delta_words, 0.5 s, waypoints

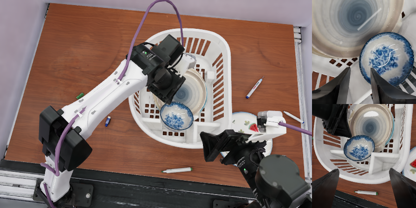R 166 528 63, -25 49 83, 93 37 6, 87. L 34 663 203, 38 93 0, 67 -28 -68, 35. Camera 778, 0 96 26, 100 0 0

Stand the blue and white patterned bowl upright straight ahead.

R right 0 L right 12 down 7 away 1 cw 1 tipright 1 open 1
